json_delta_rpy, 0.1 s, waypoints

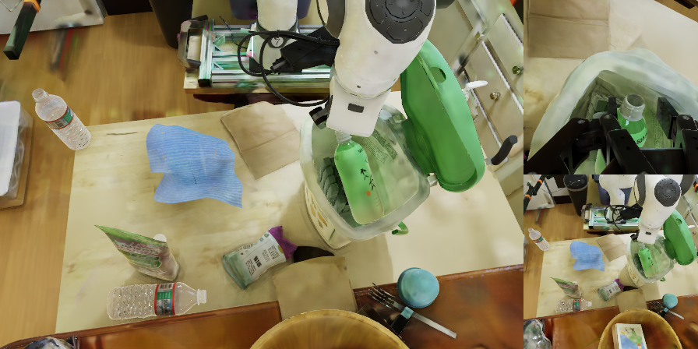R 466 101 247, -30 2 -95, -46 87 16, 40. Camera 881 -47 822, -45 0 -89, 1 100 -1

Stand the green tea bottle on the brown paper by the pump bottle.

{"arm": {"position": {"x": 19.4, "y": 9.5, "z": -13.7}, "rotation": {"roll": 1.1, "pitch": 2.2, "yaw": -8.2}, "grip": 0.48}}
